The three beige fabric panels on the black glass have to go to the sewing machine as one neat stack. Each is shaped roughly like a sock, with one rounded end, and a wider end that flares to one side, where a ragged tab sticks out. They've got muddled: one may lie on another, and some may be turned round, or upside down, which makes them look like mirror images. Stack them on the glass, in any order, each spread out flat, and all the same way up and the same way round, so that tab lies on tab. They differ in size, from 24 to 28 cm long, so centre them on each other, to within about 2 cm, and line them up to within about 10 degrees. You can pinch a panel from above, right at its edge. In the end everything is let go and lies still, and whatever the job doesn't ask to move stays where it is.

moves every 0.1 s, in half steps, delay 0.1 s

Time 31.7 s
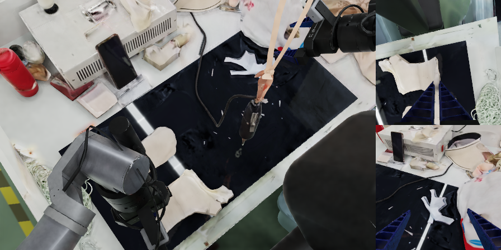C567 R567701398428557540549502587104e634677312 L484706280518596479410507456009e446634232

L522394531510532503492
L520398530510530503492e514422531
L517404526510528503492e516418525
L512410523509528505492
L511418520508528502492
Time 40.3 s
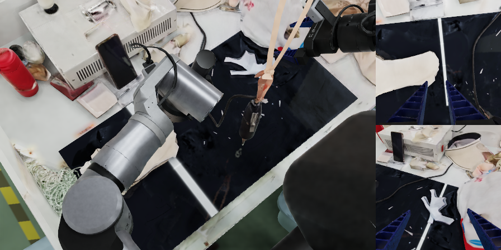C567 R567701398428557540549502587104e634677312 L492708343485595528584498554034e472632269

hold
hold
hold
hold
hold
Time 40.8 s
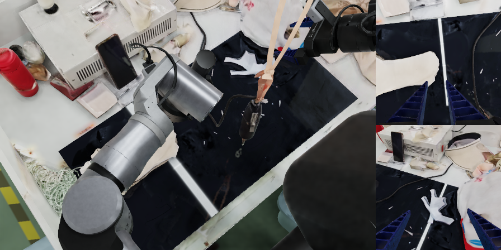C567 R567701398428557540549502587104e634677312 L492708343485595528584498554034e472632269

done
